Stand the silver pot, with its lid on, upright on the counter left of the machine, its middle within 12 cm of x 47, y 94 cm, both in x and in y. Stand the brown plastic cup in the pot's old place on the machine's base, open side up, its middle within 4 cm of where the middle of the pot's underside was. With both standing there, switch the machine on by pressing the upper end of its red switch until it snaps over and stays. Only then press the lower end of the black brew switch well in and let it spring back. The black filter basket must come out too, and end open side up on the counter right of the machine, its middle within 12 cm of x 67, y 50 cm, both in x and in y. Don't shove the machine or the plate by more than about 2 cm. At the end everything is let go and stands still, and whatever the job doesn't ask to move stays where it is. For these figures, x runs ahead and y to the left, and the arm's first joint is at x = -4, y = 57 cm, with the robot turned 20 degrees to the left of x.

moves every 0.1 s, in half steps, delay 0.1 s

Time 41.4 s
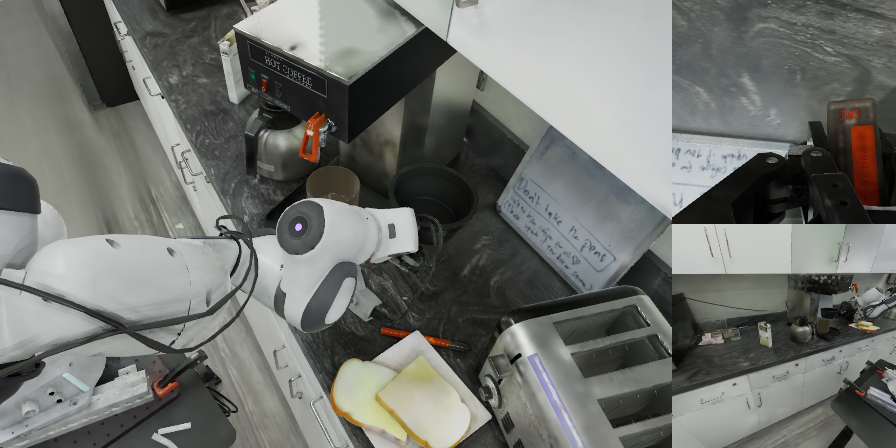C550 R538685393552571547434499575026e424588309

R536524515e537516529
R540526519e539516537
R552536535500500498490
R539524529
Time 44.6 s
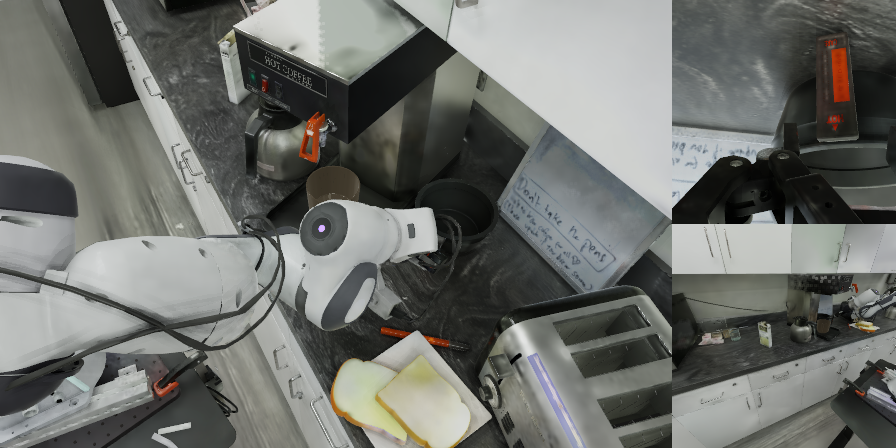C550 R544685393554570547434500575053e429591311

R496496499
hold
hold
hold
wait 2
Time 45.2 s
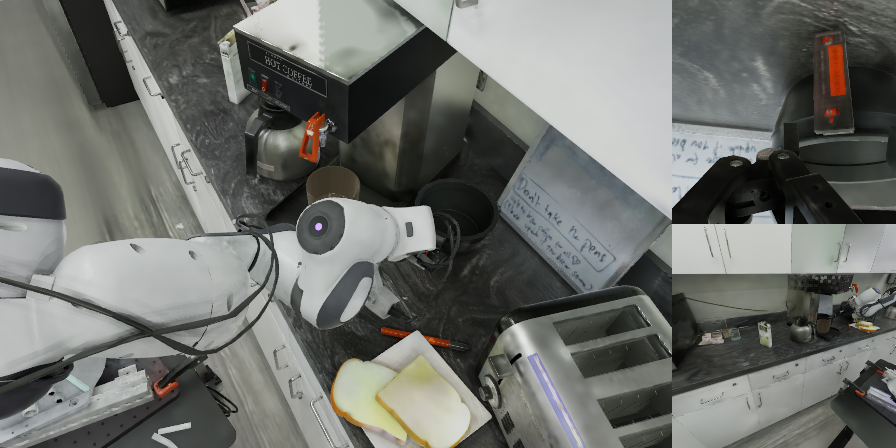C550 R543684393553570547434500575053e427591310

hold
hold
hold
hold
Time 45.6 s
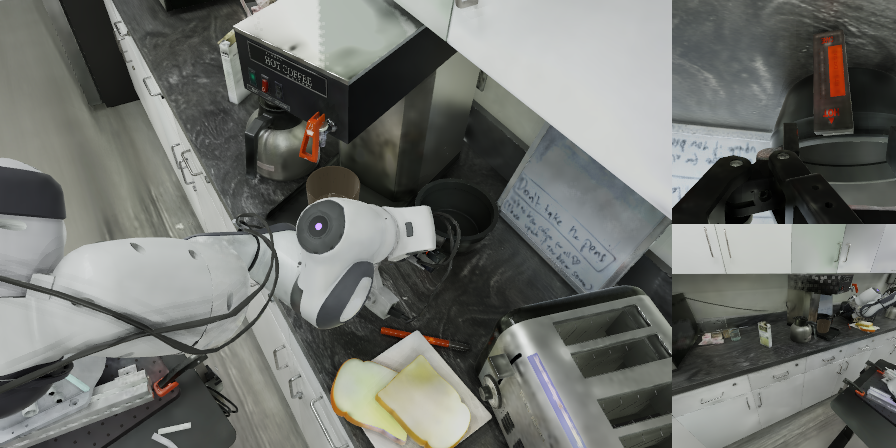C550 R543684393553571547434500575053e427591310

hold
hold
hold
hold
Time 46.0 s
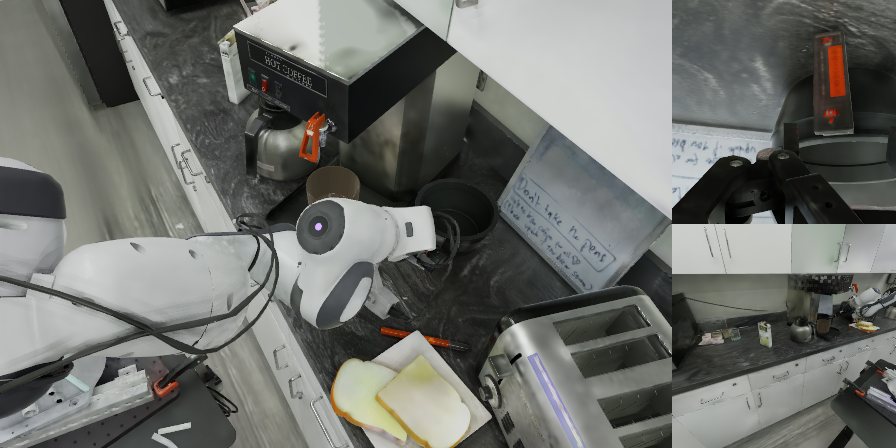C550 R543684393553571547434500575053e427591310

hold
hold
hold
hold
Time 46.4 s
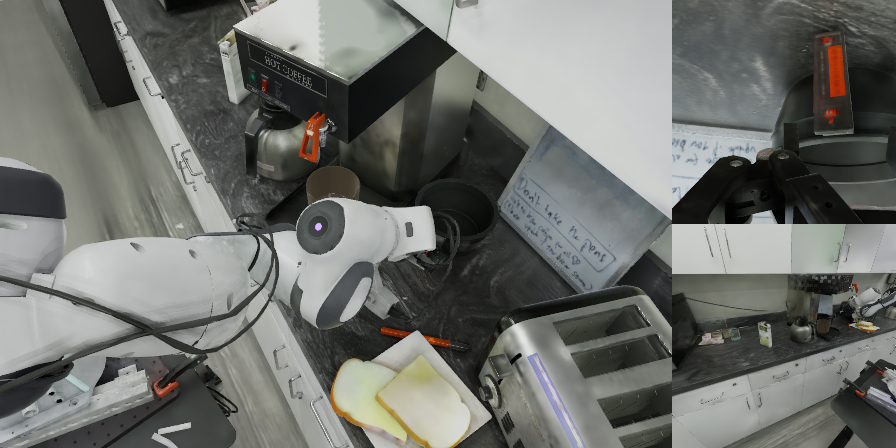C550 R543684393553570547434500575053e427591310

done
